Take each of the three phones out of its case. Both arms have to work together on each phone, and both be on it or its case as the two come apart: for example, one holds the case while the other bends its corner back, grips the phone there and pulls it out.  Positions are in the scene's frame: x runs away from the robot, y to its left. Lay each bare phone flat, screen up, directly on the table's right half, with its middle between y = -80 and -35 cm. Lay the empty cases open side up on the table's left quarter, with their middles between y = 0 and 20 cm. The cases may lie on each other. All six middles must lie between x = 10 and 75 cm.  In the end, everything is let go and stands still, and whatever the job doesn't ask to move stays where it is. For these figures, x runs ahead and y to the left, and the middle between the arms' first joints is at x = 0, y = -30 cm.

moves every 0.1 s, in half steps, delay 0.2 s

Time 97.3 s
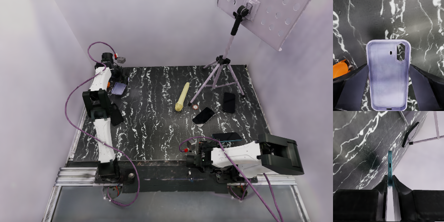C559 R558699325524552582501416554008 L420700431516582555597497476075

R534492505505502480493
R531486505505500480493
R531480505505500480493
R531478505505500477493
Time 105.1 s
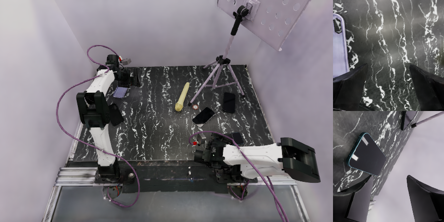C559 R570693325533551580517414548077 L446687412541577550591462483065

R488496544517504525500 L590452476504502465477
R488496547516504527500 L591452474503502462489
R495498551516510529500 L600456465501500459500
R492502543513506527500 L589458471502502466500
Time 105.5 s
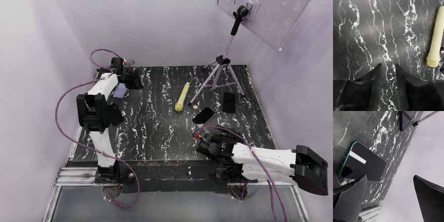C559 R573693330532551580529414543090 L456685407550571550585450485025

R484500546515502531500 L590454473504502465500
R484502548515502534500 L591452474502502463500
R491504553515508536500 L597454465501500459500
R485502547513504532500 L584456473502502466500
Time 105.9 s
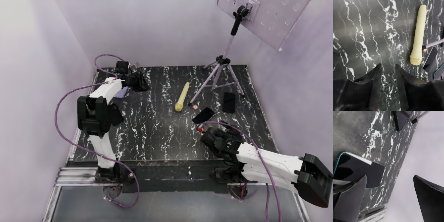C559 R576693335534551579539416537090 L467683402558564550578439487025

R481498548515502534500 L586452471504502465500
R481498551518502536500 L587450473502502463500
R488498555518508539500 L596450467502500460500
R485496550518504534500 L583454471502502466500
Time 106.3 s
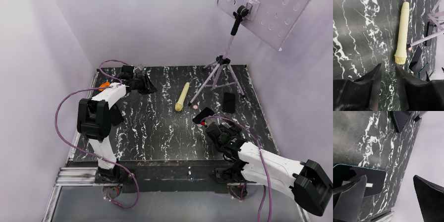C559 R578694340534553578550420532090 L478681397566556550569428490025

R481494551519504535500 L584452473504502465500
R481494557519504535500 L584448473503502462500
R487492563522508538500 L593450464502500460500
R484488557520504534500 L580452469502502466500
